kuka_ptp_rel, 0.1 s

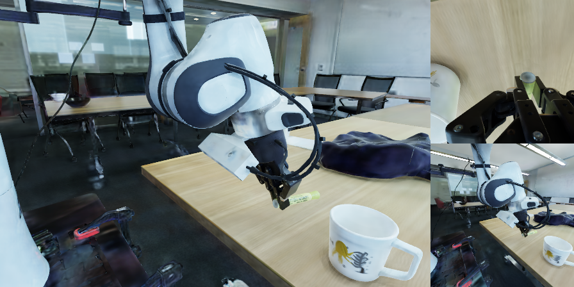R joints -13 16 -2 -157 -6 194 2, 461 -116 65, 35 -9 -93, 22 97 -1, 18. Camera 74 -387 322, 60 75 -29, 78 -62 1

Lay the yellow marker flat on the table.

PTP_REL {A1 -0.02, A2 1.14, A3 -0.03, A4 0.34, A5 -0.32, A6 0.86, A7 0.27}
GRIP(0.0)
